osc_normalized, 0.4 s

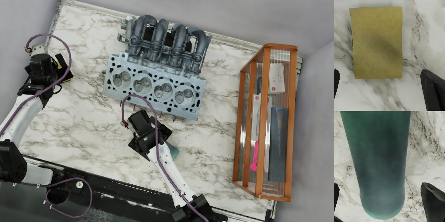R 246 -52 86, 4 10 -99, 92 -40 0, 87. L 418 425 88, 54 42 -73, 60 -80 -1, 87. Camera 249 -94 1072, 13 4 -99, 25 -97 0

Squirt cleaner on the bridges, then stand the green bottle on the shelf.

[0.009, 0.018, -0.123, 0.004, -0.004, 0.000, -1.00, 0.000, 0.000, 0.000, 0.000, 0.000, 0.000, -1.00]
